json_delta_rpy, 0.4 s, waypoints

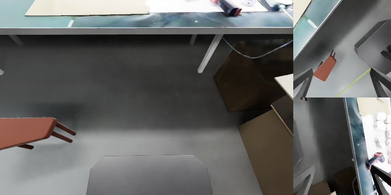R 492 -184 219, 46 34 -82, 89 -18 42, 99. L 542 278 187, 12 -12 -98, -72 -70 0, 99. Base. Camera 219 23 279, 50 -2 -86, -1 -100 1

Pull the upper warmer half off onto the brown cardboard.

{"right": {"position": {"x": -0.2, "y": 0.3, "z": 0.2}, "rotation": {"roll": 0.0, "pitch": 0.0, "yaw": 0.1}}, "left": {"position": {"x": -0.1, "y": -0.1, "z": 0.0}, "rotation": {"roll": -0.1, "pitch": -0.1, "yaw": -0.1}}, "base": {"forward": 20.2, "left": -0.6, "turn_left": 0.0}}
